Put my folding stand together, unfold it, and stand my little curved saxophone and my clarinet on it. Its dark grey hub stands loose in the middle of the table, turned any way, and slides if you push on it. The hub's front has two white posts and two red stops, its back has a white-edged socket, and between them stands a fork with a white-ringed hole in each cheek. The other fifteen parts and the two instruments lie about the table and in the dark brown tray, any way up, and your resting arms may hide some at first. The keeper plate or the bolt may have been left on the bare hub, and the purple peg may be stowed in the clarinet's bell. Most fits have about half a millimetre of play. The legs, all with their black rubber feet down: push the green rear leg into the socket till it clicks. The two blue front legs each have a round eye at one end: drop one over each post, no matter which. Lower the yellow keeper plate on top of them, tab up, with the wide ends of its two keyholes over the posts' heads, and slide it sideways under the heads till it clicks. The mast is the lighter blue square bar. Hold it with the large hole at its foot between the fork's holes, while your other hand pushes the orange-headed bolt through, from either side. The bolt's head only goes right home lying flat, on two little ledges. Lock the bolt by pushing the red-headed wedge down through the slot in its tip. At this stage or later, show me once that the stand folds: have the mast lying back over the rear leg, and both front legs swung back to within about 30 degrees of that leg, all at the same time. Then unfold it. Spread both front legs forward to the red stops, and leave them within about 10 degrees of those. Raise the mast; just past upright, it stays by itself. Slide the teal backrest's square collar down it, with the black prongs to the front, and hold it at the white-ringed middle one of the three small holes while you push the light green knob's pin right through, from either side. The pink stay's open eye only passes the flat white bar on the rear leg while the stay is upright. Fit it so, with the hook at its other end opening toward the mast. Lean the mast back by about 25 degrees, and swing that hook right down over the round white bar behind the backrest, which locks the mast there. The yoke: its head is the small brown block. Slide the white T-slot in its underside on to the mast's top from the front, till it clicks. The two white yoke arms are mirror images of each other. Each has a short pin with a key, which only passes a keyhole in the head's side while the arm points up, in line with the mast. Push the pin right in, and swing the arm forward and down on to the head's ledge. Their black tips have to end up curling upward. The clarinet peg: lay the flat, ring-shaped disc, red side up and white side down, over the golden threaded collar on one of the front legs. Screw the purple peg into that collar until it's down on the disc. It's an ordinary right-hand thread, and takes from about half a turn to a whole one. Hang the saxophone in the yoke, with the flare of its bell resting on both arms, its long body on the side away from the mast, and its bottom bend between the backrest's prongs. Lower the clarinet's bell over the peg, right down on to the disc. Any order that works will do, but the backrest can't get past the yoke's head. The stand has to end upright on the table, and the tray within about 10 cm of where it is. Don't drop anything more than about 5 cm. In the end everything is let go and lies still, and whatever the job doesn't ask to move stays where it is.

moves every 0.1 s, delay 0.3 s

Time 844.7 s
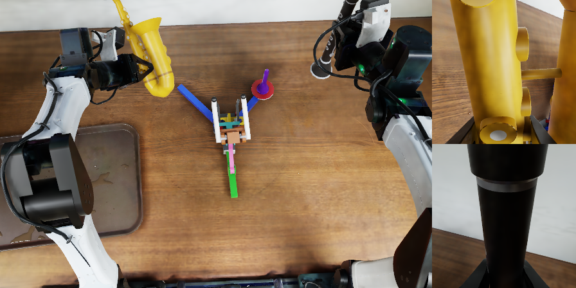C569 R563649373471522593595498530022 L459690371560560552575435489035

R500497500 L510461502513506500490
R500498500 L510461502513506499490
L510461503512506499490
L509466502510505499490
L505477503507504500490
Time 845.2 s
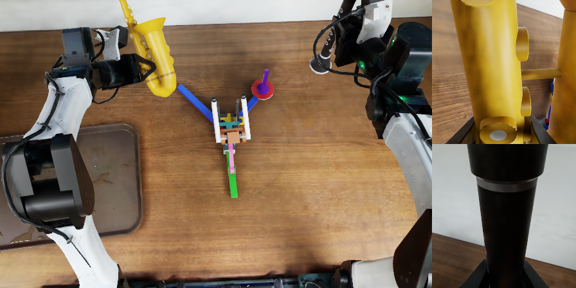C569 R562647374470519594595498530022 L460689372562558553575436483035

L502487504504502500490
L499492505
L499496504
L499499502
L498501501
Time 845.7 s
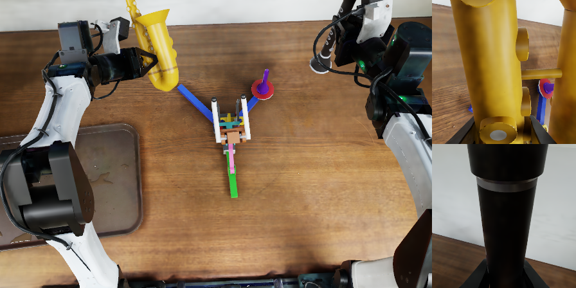C569 R562646374471519594595498530022 L463680372565553555573437473035

L499502501
L499502501
L499503500
L499504500
L499504500
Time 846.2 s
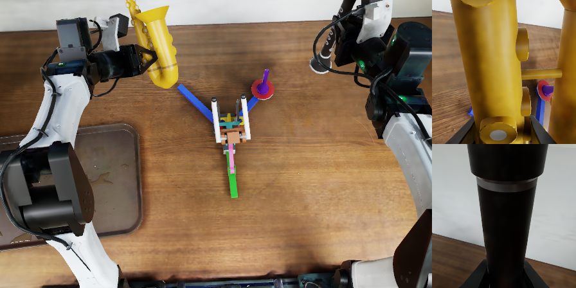C569 R562646374471519594595498530022 L463679372565552555573438472035

L499504500
L499504500
L499503500
L509499500505505501490
L519495500511510502490
L527491500516515502490
L532492497517518502490
L532493495517519502490
L531495494518519502490
L530496494519519502490
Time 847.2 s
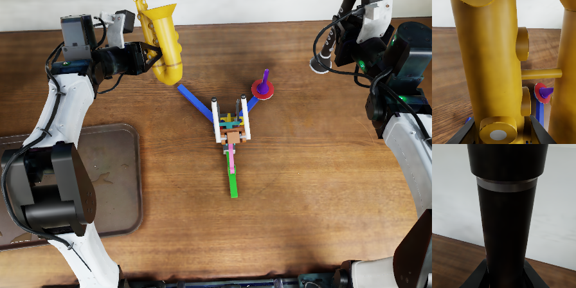C569 R562646374471519594595498530022 L467676374569547555572444459035

L530498494518519502490
L530501493517519501490
L529503494518518501490
L528502495519518501490
L527502494519517501490
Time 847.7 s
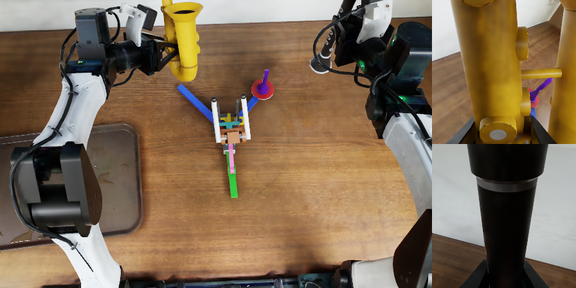C569 R562646374471519594595498530022 L479669373579536550561460431035

L526502494519517501490
L525501494519517501490
L524501494520517501490
L523499495521516500490
L522499494522516500490
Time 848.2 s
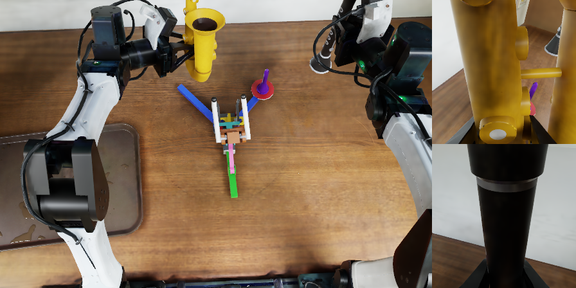C569 R562646374471519594595498530022 L489667372588525540545482413035

L521500493521516500490
L520502493521516500490
L519503493522515499490
L518504492522515499490
L516505491521515499490
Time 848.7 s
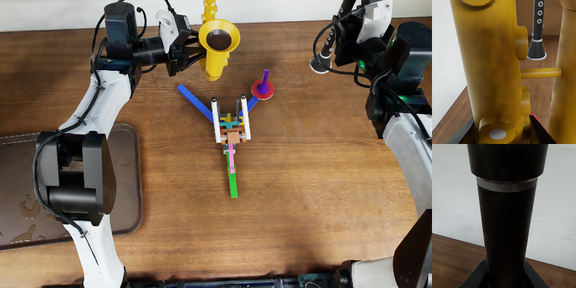C569 R562646374471519594595498530022 L497664370594517528527509404035

L515506491521515498490
L513506491522514498490
L510509489516511498490
L508511489511508499490
L506513490505505500490
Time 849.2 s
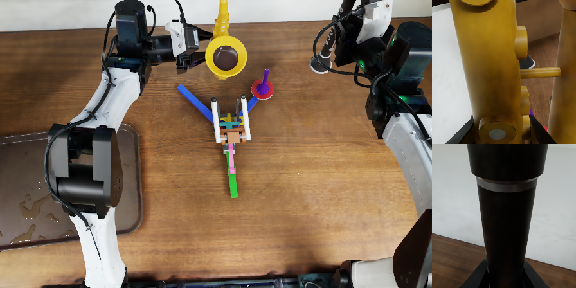C569 R562646374471519594595498530022 L503662368599509514510537408035

L504517490501503500490
L503518489
L503520488496501500490
L503517488496501501490
L502512490496500501490
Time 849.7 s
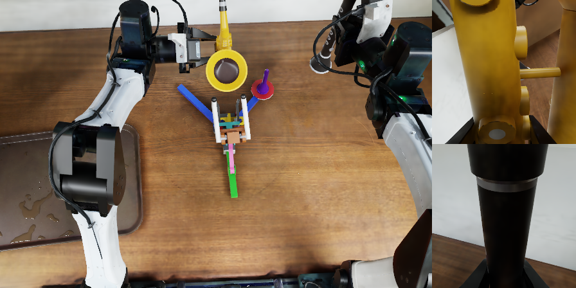C569 R562646374471519594595498530022 L506662365600505507503552415035

L502508491497500500490
L501505492
L501503493497500500490
L501503493496500500490
L501503493496500500490
